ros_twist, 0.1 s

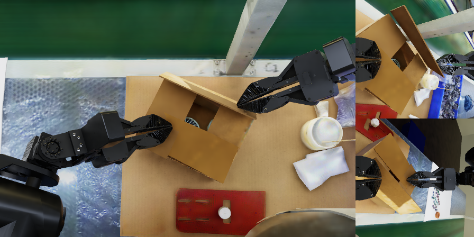R 272 92 191, -25 82 -52, 96 29 0, 0. L 232 237 147, 25 -75 -61, -95 -32 0, 0. Camera 147 203 891, 14 2 -99, 1 -100 -2

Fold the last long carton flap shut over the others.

right_twist: {linear: {x: -0.077, y: 0.038, z: -0.097}, angular: {x: -0.21, y: -0.09, z: 0.06}}
right_gripper: {position: 0.000}
left_twist: {linear: {x: -0.004, y: 0.000, z: 0.000}, angular: {x: 0.00, y: 0.00, z: 0.00}}
left_gripper: {position: 0.000}
